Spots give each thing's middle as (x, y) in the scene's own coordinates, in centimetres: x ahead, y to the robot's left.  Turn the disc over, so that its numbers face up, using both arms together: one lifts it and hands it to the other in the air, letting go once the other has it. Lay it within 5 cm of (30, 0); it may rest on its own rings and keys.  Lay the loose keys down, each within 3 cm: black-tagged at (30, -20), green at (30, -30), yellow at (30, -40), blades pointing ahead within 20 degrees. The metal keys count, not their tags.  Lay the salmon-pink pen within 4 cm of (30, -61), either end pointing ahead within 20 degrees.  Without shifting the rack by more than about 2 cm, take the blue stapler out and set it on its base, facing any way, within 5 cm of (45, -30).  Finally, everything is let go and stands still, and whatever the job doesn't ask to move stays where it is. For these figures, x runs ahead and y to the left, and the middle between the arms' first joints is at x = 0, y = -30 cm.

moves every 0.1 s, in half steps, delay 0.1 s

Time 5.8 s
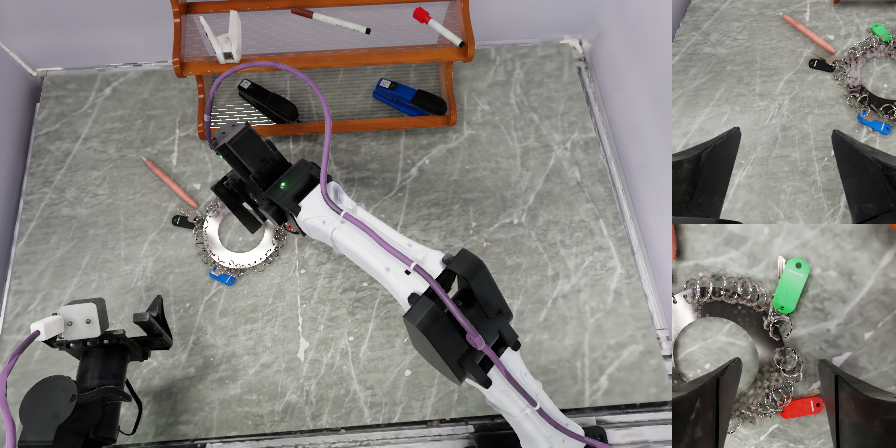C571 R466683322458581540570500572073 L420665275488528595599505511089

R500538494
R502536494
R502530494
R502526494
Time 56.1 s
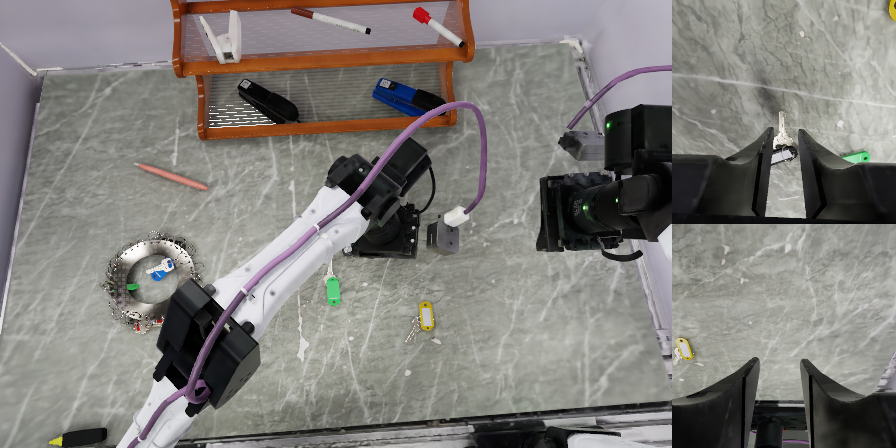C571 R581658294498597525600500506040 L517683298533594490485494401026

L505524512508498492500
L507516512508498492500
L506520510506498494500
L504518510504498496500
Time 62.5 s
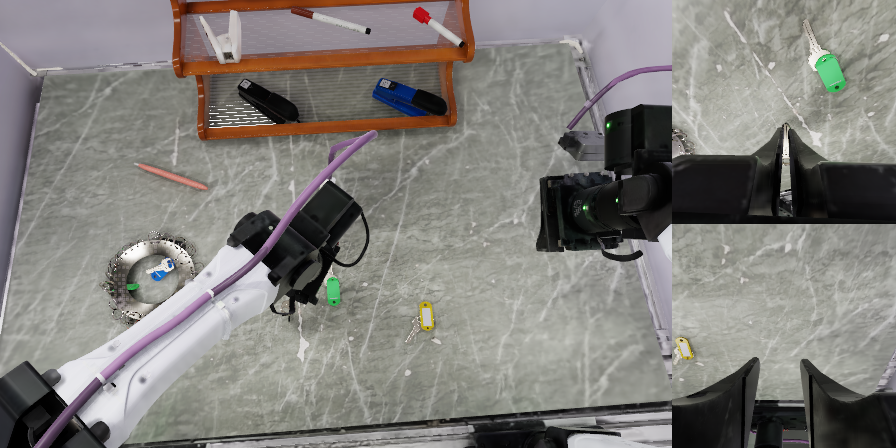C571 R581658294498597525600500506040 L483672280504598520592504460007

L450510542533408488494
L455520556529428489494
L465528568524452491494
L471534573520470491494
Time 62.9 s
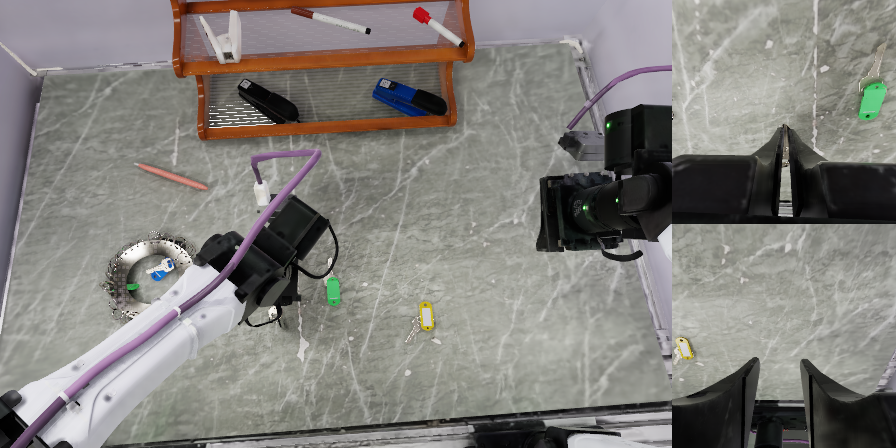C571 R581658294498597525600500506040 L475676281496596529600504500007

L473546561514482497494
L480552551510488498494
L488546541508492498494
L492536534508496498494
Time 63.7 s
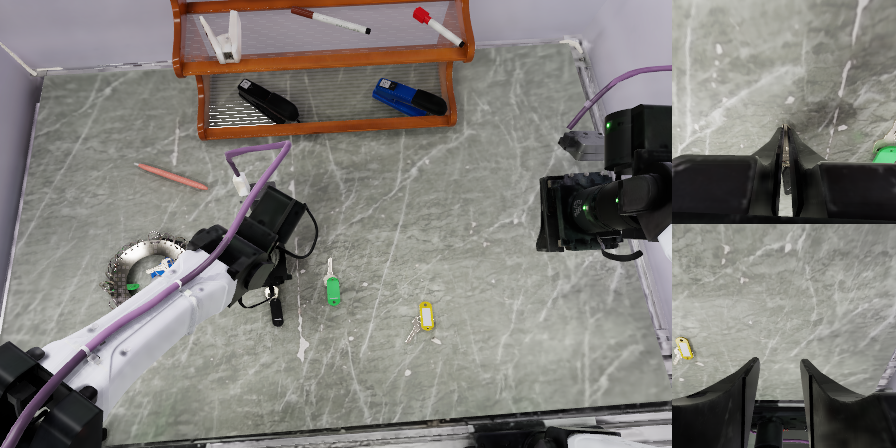C571 R581658294498597525600500506040 L471685290496594534600501510007

L493508514
L493508512
L493508512
L493508512
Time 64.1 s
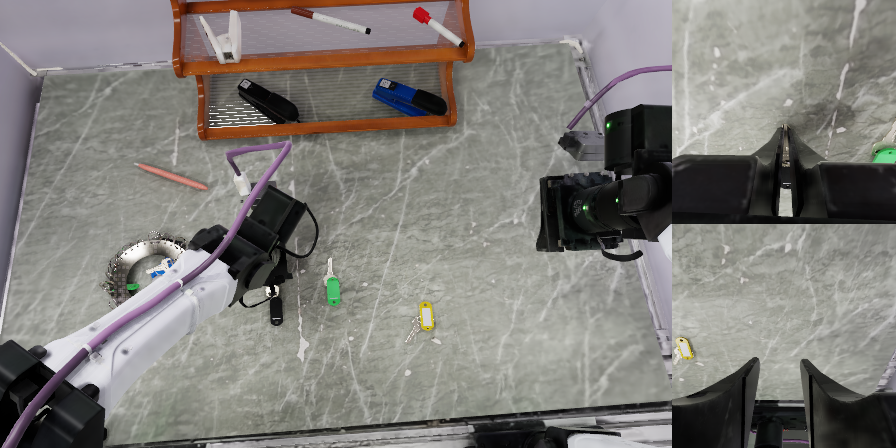C571 R581658294498597525600500506040 L471685290496594534600501510007

L494508510504496502514
L494504508502498502514
L496500506502498502513
hold
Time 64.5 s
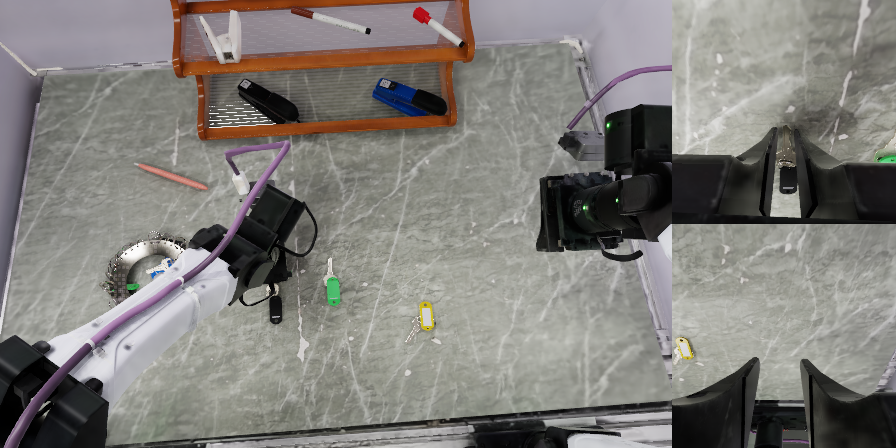C571 R581658294498597525600500506040 L470686291495594535599501511019

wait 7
R494500494498490498500 L500496500
R486500489498482498500 L500492498
R467500476496458494492 L498480496
R452500464494438490492 L498470492500498500500
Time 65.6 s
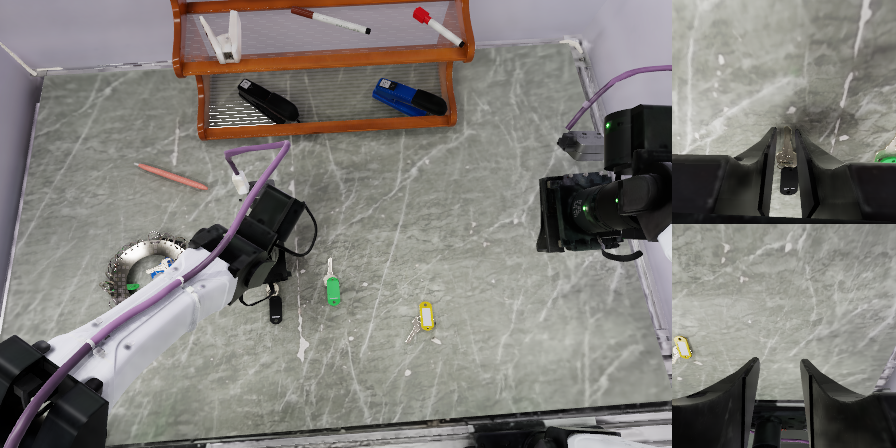C571 R581658294498597525600500509039 L470686292495593536599501511020

R430502447493410486488 L488452499502486502506
R421504430491392482493 L478432509504476502506
R422510422489382479493 L458414536510456504511
R424516422489376479500 L441404559514440507507
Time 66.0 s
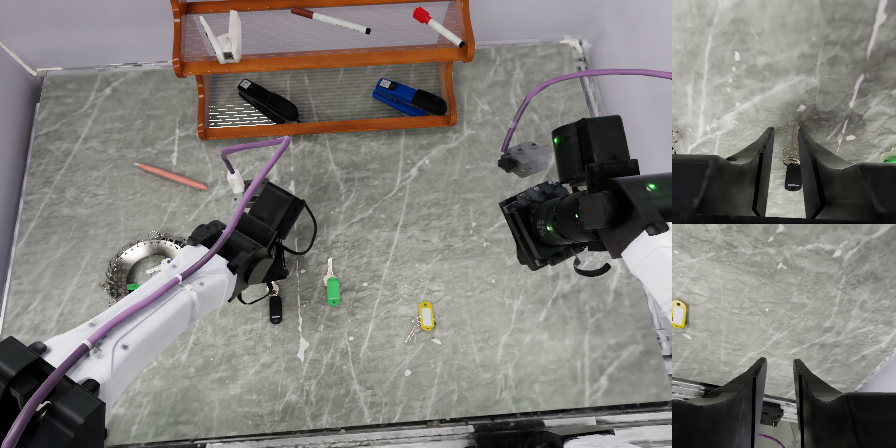C571 R568657289494597521587495549026 L467684292489593535599505516026

R430526423489374479500 L420406580518424511509
R431534425491374480500 L406422586519416515500
R433538427491372480500 L394454583517410521500
R435540431493372482500 L388476577515410523500
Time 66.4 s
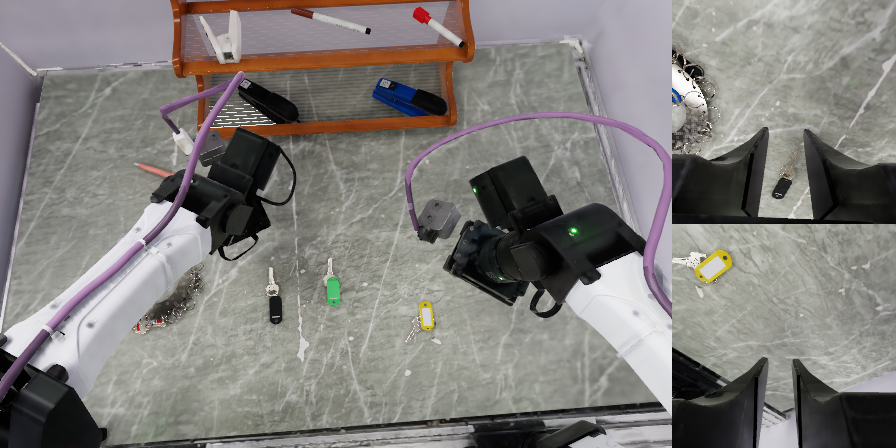C571 R554661279491599513541492591024 L457671308473588539587505550036

R435548435495372482500 L388490579519412525500
R437554437497374484500 L390496581525416525500
R433560443497374486500 L403500572527426523500
R430564447499374486500 L415502560525436523500
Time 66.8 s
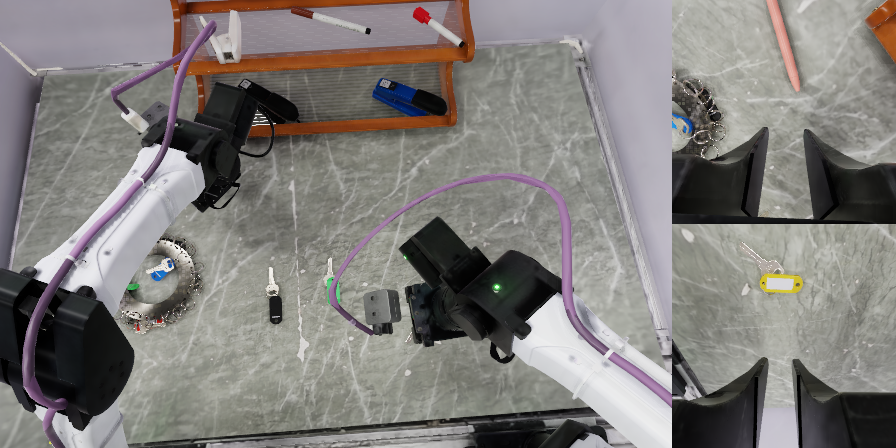C571 R542667268494600504478495598024 L441672324449580531558506581036

R436564455499386488500 L436496539519452519500
R446566457497396488500 L455490524515466515500
R463552470496422490500 L474484505510480510500
R477540479498440492500 L486478495506488506500
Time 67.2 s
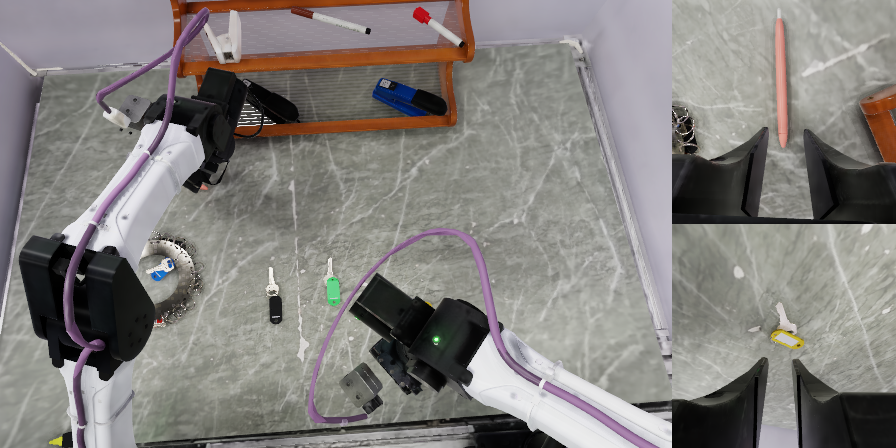C571 R531675261497600500430498571024 L432676333436573524537502593036

R493528486498464494500 L494478494504492504500
R505522488498478494500 L496480494
R512518491498488494500 L498482494
R517518489498492492500 L498484494
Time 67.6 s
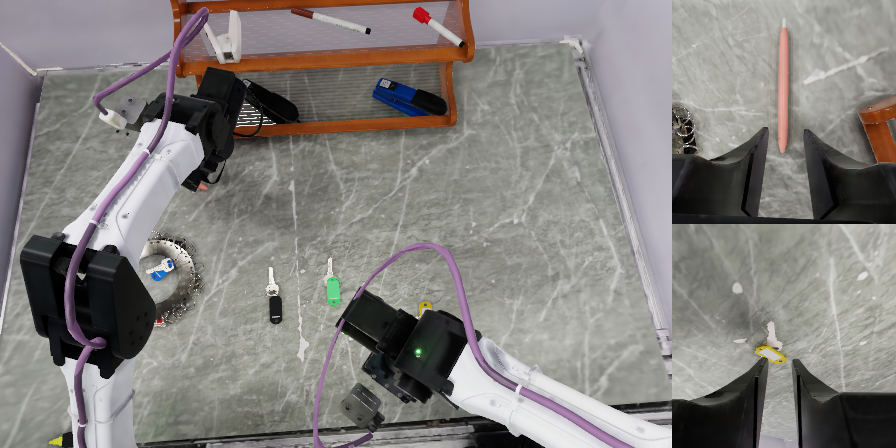C571 R527677260497600500418497558024 L431675333434571523534501594036

R517518487496494492500 L498486494
R519516487496496492500 L500490496
R515514489496496494500 L500494496
R510508492 L502494498
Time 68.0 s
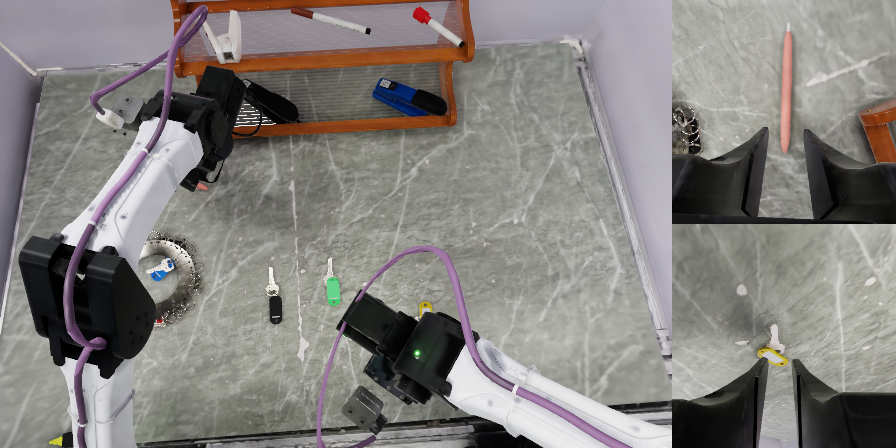C571 R528679259498600500417499556024 L430674332433571522533501594036

R504502496 L504496500
L504494502
L504496504
L502496504
L502496502
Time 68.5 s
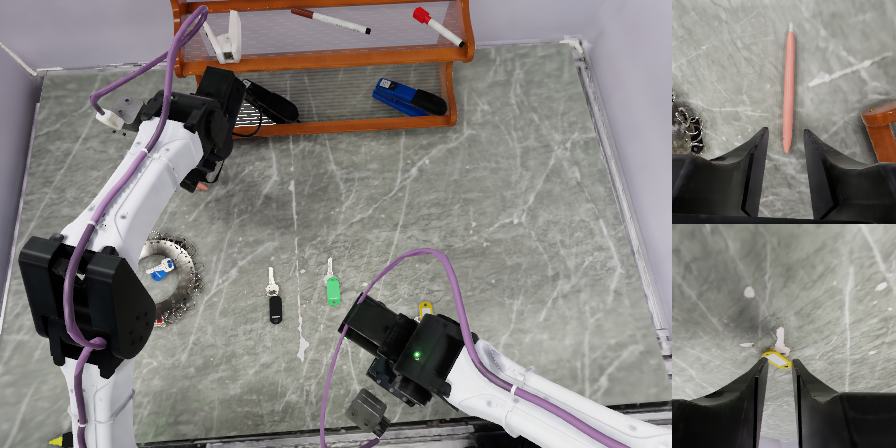C571 R529679259500600499417500555024 L430673332433571522533502594036

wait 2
R502504500
R502508500
R502520500500504500500
R502530502
R502542504500506500500
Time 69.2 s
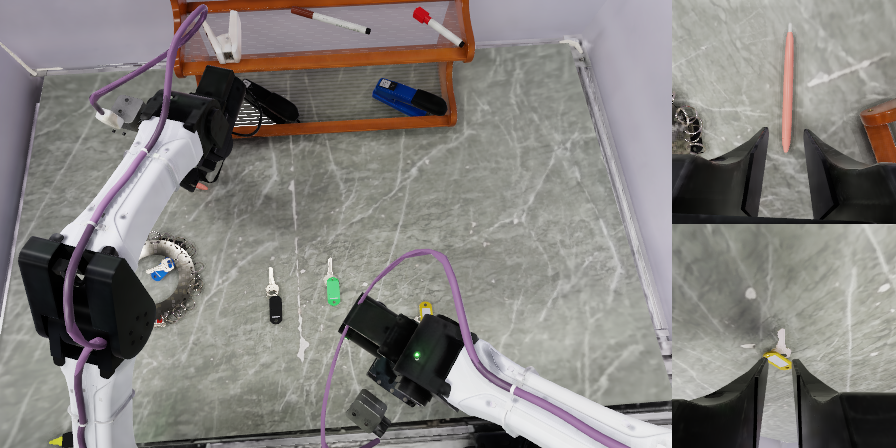C571 R530681259500600499417501555024 L430673332433571522533502595036

R500548506502508502500
R496544508502508502500
R494538508504508504500
R492526510504508506500
